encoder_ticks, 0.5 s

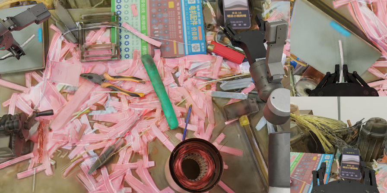R joints 2 9 0 -100 8 26 6, 574 -233 182, 96 13 -26, 13 -99 -2, 72. L joints -65 39 77 -46 -8 38 -51, 582 392 48, 25 7 -97, -78 -57 -25, 8. Camera 156 36 1020, 26 -1 -97, -4 -100 0
2067,2153,2043,907,2143,2347,2122,72,1314,2486,2921,1523,1953,2483,1465,8

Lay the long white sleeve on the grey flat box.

2067,2153,2043,907,2143,2347,2122,72,1325,2457,2919,1575,1950,2455,1478,0
